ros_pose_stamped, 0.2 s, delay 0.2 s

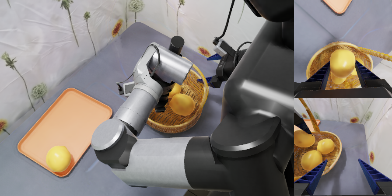R 238 -229 103, 80 10 -59, 13 -99 1, 103. L 324 -34 88, 23 -12 -97, 63 -74 24, 71. Camera 42 450 968, 29 -45 -84, -84 -55 0
right_pose: {position: {x: 0.2378, y: -0.2291, z: 0.1031}, orientation: {x: -0.891, y: -0.064, z: -0.450, w: 0.024}}
right_gripper: {position: 0.1034}
left_pose: {position: {x: 0.3244, y: -0.0343, z: 0.0879}, orientation: {x: 0.929, y: 0.347, z: 0.087, w: 0.097}}
left_gripper: {position: 0.0707}

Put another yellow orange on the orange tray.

left_pose: {position: {x: 0.2953, y: -0.0166, z: 0.1344}, orientation: {x: 0.929, y: 0.346, z: 0.087, w: 0.101}}
left_gripper: {position: 0.0582}
